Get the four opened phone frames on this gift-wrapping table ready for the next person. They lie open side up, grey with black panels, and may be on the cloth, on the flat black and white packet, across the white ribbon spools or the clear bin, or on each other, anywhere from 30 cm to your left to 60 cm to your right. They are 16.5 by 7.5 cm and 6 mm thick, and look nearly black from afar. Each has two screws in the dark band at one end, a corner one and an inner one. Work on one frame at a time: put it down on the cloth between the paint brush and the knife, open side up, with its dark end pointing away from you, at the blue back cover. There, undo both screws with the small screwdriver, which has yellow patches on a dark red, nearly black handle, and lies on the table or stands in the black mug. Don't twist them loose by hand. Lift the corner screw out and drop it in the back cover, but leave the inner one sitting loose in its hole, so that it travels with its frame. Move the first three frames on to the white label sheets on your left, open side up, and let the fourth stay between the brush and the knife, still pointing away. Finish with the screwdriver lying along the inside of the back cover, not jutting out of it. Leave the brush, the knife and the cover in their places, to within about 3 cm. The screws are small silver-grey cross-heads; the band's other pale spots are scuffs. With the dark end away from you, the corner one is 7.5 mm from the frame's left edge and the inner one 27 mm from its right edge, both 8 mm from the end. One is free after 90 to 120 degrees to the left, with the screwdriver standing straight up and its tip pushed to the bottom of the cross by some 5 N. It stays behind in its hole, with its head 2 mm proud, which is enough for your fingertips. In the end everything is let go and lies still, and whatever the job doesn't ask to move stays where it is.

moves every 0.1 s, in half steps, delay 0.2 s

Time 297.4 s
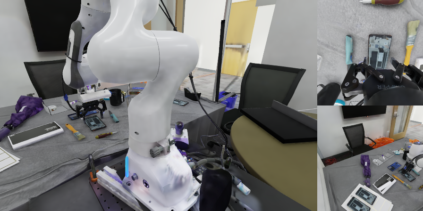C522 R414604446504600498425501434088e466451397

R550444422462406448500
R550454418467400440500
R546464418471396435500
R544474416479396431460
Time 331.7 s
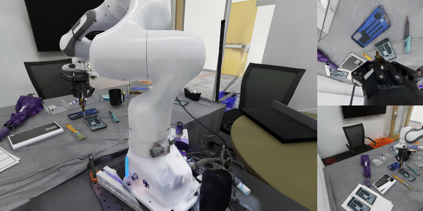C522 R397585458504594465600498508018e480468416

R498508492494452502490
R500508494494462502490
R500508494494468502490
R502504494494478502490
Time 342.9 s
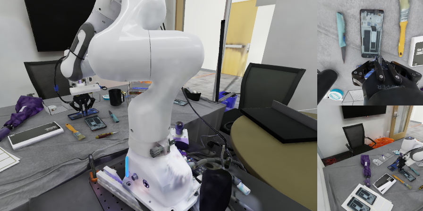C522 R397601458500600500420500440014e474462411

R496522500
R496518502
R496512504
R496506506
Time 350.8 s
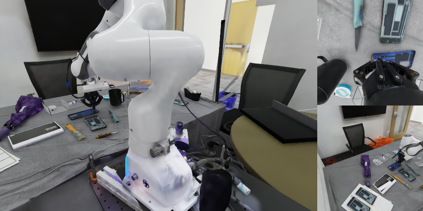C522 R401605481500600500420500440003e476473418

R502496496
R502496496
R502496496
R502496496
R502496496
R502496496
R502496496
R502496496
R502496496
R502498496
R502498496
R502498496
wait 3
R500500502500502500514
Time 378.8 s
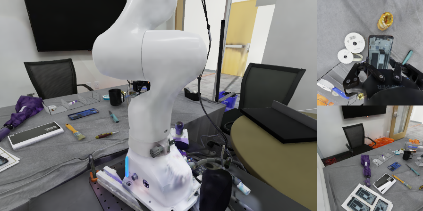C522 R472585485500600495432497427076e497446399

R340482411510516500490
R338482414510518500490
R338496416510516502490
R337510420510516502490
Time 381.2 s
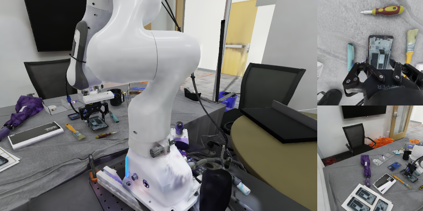C522 R417608445501600498421499439076e469452399

R487506511
R496502504
hold
R504498498
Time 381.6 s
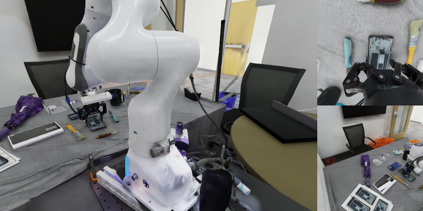C522 R413609448500600500421500439076e467454401

R504498498
R504498498
R504498498
R504498498
R504498498
R504498498
R504498498
R504498498
R504498498
R504498498
R504498496
R504498496
R504498496
R504498496
R504498496
R504498496500498500514
R502496496500498500513
R500482498500498500513
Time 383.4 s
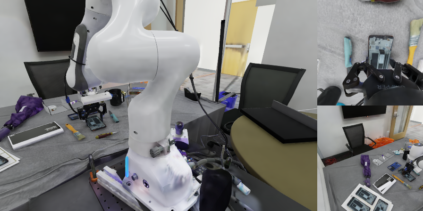C522 R414609448500600500420500439076e467454401

R498468500500498500506
R500450494496490498500
R505434484490482494500
R516436463479460481500
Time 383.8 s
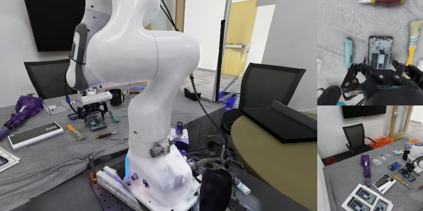C522 R414607447501600500421501439088e468452399

R524442447469440473500
R529448433464422460500
R527452427462410452500
R525462427467402442500
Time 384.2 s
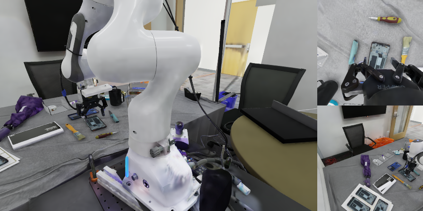C522 R420600440516598491438503421088e469448395

R523472429473398439500
R519484429481396435460
R517496429487396433460
R515504431497400432460
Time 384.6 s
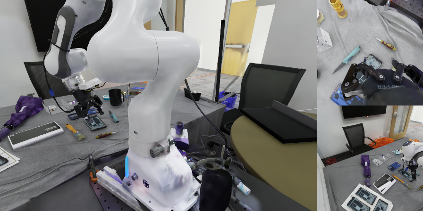C522 R428593428551586496485504401086e464448391

R515510431503402434460
R515512437509414442471
R515510443512424451480
R510514456514442463490e434532461
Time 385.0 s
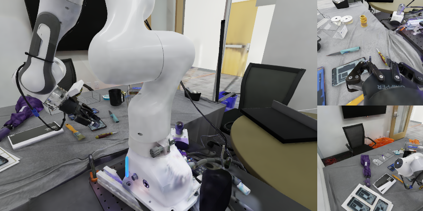C522 R433593418571564530536503407047e453451386

R506520466513456473500e441534469
R499526480509474484500
R494532490504486490500
R492526498500494496500
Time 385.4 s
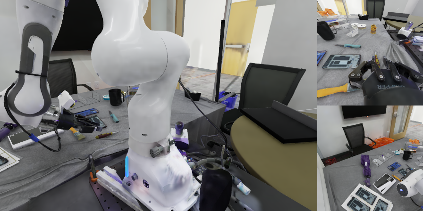C522 R435594412569549553561501421036e444455380

R492520502
R488516499
R486514497
R486514493
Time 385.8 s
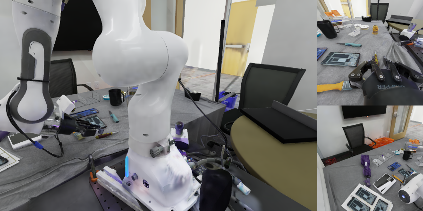C522 R436596412568547556563500423036e442456380

R486514493
R486514493
R486512495
R490508496
R494504496
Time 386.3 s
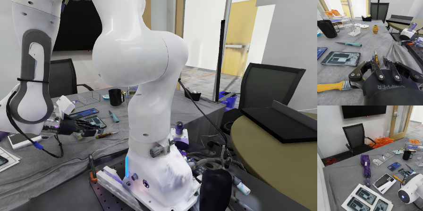C522 R435597412568547556563500423036e441457380

R498500496
R500496498
R502494498
R502494498
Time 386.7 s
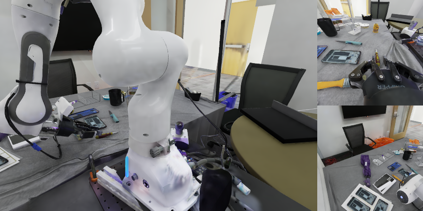C522 R434598411568548556563500423036e441458381

R504494498
R504494498
R504496498
R502496498
R502496498
hold
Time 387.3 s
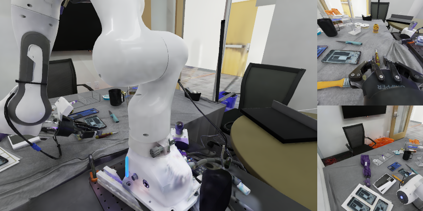C522 R434598411568547556563500423036e441458381

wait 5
R506510504
R512524509
R516534511
R519542515
R517544513
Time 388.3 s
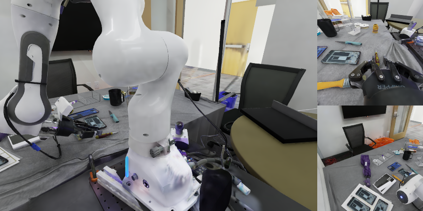C522 R435598411569547555562500422036e440459381

R511542513
R503538512
R499536512
R497534512
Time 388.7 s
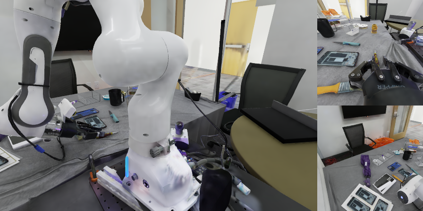C522 R438600412570546555561500421036e440460382

R495532512
R497532512
R497534512
R500530510
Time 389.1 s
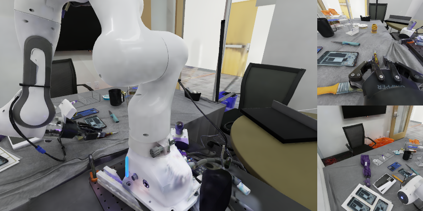C522 R437601412570546555562500422036e439461382

R500522506
R498516504
R496512504
R496508504
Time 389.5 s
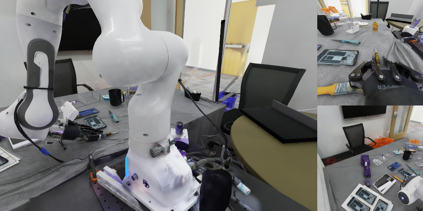C522 R438604413569547555563500422036e439462383

R498506504
hold
hold
hold
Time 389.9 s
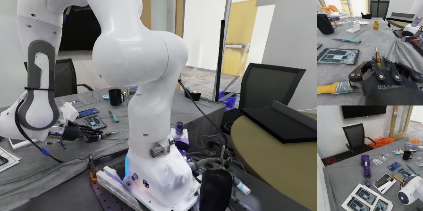C522 R437605414568547555563500422036e438463383

hold
hold
R500500498500500500464
R500500498500500500464
R500500498500500500466
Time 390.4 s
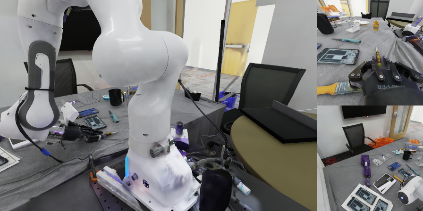C522 R437605414569547555563500422034e438463384

R500500500500500498476
R500500500500500498483
R500500500500500500483
R500500500500500500483
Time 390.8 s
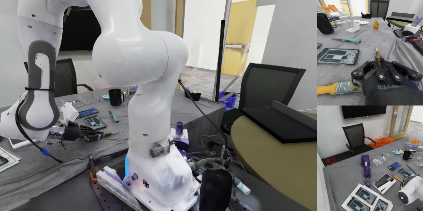C522 R437605414569548555563500422018e439462383

hold
R500486500
R500474500
R494442506496502504490
R485412511492502510490
R464394536477504527490
R449386554462506544490
R434380587445506566490
R429376613436506581490
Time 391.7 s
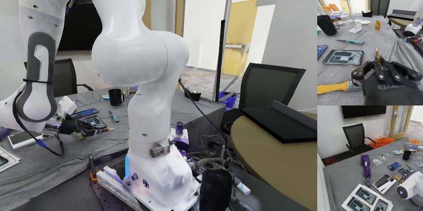C522 R430598418564558550561501421018e448454383

R432382631432506593490
R438396627436506591490
R460424590455502570490
R456448580459500564490
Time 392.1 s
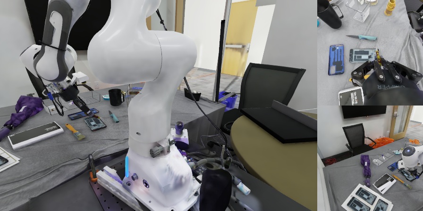C522 R417583438532593520555499417018e467441382

R458472542470496547490
R443474559463496556490
R454482546472496543490
R451486562470498549490
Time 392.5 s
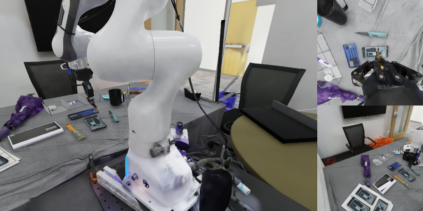C522 R414576450504600502553499415018e477439384

R449492572467498555490
R449512562468498551490
R455530554472496543490e524560591
R463538528481496529490e511552571
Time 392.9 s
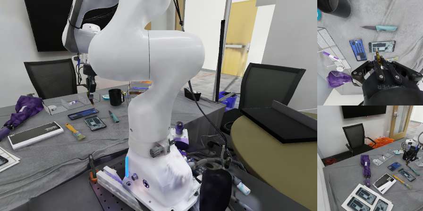C522 R409574460480597489552501414018e482443392

R464534506485494519490
R470518495492494510490
R476502493496494508490
R480490491498494506490
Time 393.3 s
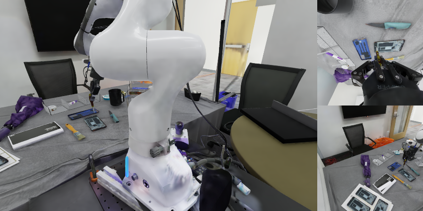C522 R407581465470594482551499414018e484449401

R482486491498494504490
R482486489498494504490
R482488489498494504490
R487490487498496504490
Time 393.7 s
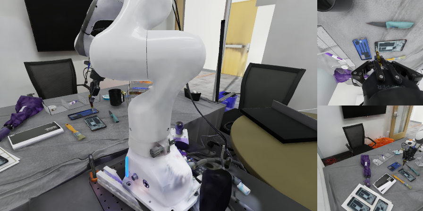C522 R406581465469593482551500414018e484450403

R492492490
R500494494
R504496496
R506496498
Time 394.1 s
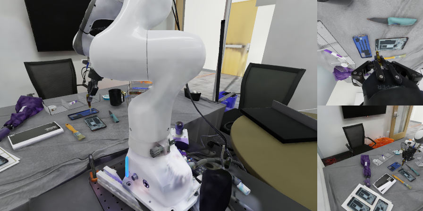C522 R404581464468593480553500415018e484450402

R506496500
R506496500
R506498500
R506498500
R504500498
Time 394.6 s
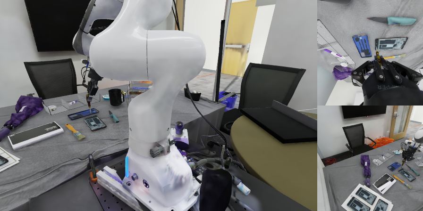C522 R404580464468593480553500415018e484450402

R504502498
R504502498
R504502498
R502502498
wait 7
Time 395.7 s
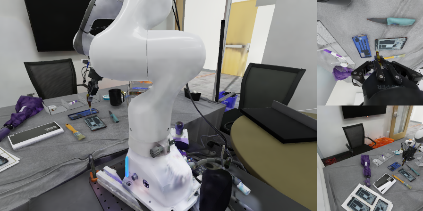C522 R405580464468593480553500415018e484449402

R504502500
R506506500
R506510500
R506514502
R504516504
R500516506
R498514506
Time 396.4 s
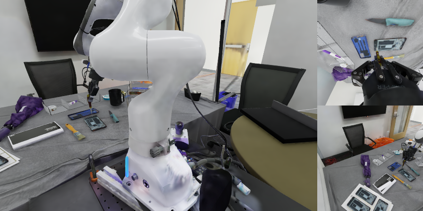C522 R406581463469593479553499415018e484449402

R496514508
R496514508
R496514510
R494514510
R494514510
R494514510
R494516510
R494516510
R494516508
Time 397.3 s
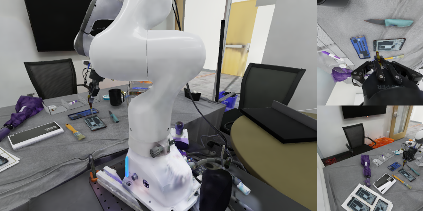C522 R406582463469593480553499415018e484450402

R496512506
R496506504
R498502504
R498498506
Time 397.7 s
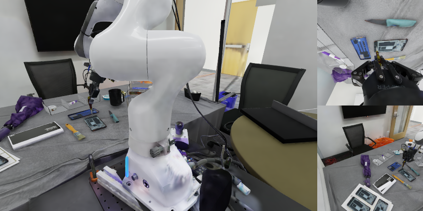C522 R406584463468593480553500415018e484451403

R498498506
R498498504
R498498504
hold
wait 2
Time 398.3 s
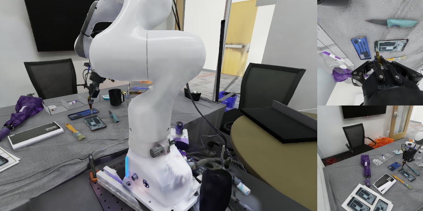C522 R406584464468593480553500415018e484451403

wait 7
R500502498
hold
R502504498
R502504498
R502506498
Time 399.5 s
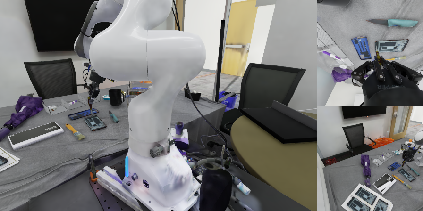C522 R405584464468593480553500415018e484451404

R500506498
R500508498
R500508498
R500508498
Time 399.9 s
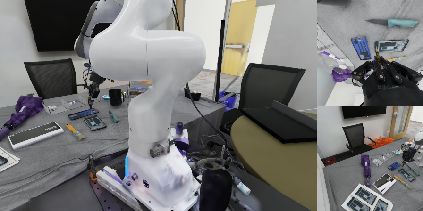C522 R405585464468593480553500415018e484451404

R500508496
R500508496500498500490
R500506496500494500490
R502506496500488500490
R502506496500482500490
R502506498498478500490
R502506498498476500490
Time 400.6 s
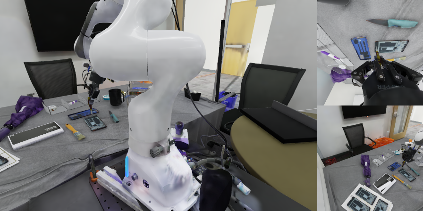C522 R405585464469593479556500417018e484452404

R502506498498482500490
R502506498498488502490
R502506496498492502490
R502506496
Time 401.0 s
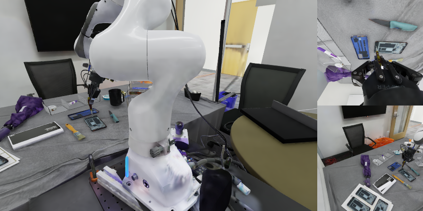C522 R405585464471593477562500422018e483453405

R502506496
R502506496
R502506496
R502506496
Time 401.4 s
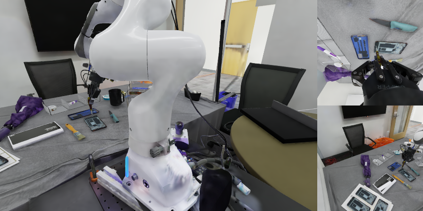C522 R405585464472593476564500423018e483453405

R502506496
R502506496
R502506496
R500506496500494500490
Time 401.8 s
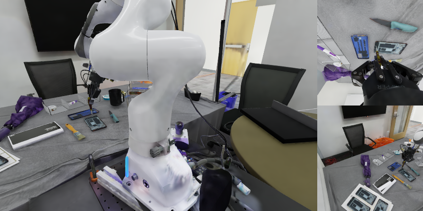C522 R405585464472593476565500424018e483453406

R500506498500490500490
R500506498500480500490
R498506498498472500490
R498506500498460500490
R496506500498454500490
